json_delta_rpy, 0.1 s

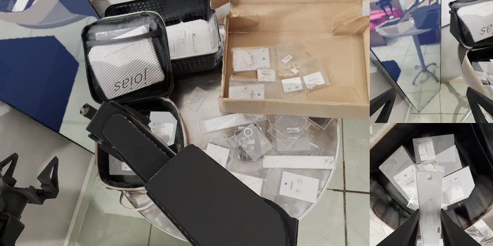R 519 12 100, 7 1 -100, 91 -40 6, 29. L 443 239 117, 93 3 -38, 3 -100 -1, 99. Camera 378 -206 750, 28 16 -95, 14 -98 -13

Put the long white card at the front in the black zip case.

{"right": {"position": {"x": -0.5, "y": 2.5, "z": -3.7}, "rotation": {"roll": -0.1, "pitch": 0.2, "yaw": 0.0}, "grip": 0.23}}
